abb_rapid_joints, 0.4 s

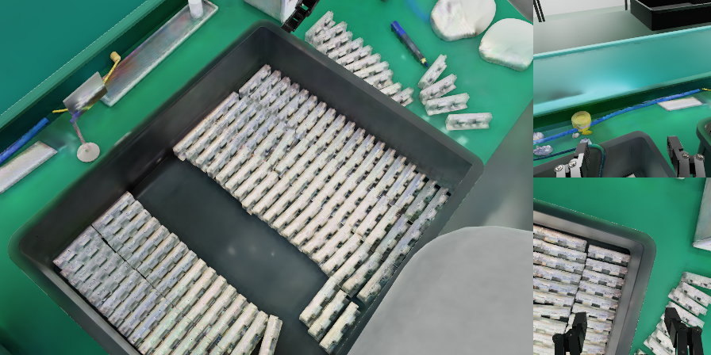R joints 41 76 -35 -88 51 67 27, 488 -467 274, 45 5 -89, 27 -96 9, 72. L joints 12 27 -29 -125 -30 45 -25, 470 327 352, 93 -27 -24, -27 -96 1, 72. Camera 139 58 907, 27 -35 -90, -79 -62 0
T_ROB_R: MoveAbsJ [41.0,76.1,-35.3,-88.4,50.9,67.5,26.5], vmax, fine, tool0;
T_ROB_R: g_MoveTo 72.4;
T_ROB_L: MoveAbsJ [12.4,27.3,-28.7,-125.4,-30.3,45.0,-24.9], vmax, fine, tool0;
T_ROB_L: g_MoveTo 72.4;

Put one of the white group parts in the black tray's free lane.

T_ROB_R: MoveAbsJ [53.9,84.5,-55.7,-87.3,21.3,60.3,58.1], vmax, fine, tool0;
